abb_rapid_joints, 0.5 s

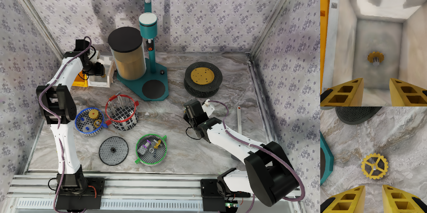R joints 30 79 38 -12 16 68, 311 -179 70, 63 4 -78, -53 -71 -47, 19. L joints 0 135 119 -48 4 0, 562 307 77, 43 -6 -90, -1 -100 6, 29. Camera -84 -49 877, 48 2 -88, 1 -100 -2
T_ROB_R: MoveAbsJ [29.9,79.2,37.6,-12.0,15.7,67.9], vmax, fine, tool0;
T_ROB_R: g_MoveTo 18.9;
T_ROB_L: MoveAbsJ [-0.2,135.3,119.0,-48.2,4.4,0.3], vmax, fine, tool0;
T_ROB_L: g_MoveTo 29.3;

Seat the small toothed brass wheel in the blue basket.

T_ROB_R: g_MoveTo 19.2;
T_ROB_L: MoveAbsJ [-1.8,141.5,121.0,-43.9,0.1,2.3], vmax, fine, tool0;
T_ROB_L: g_MoveTo 30.1;
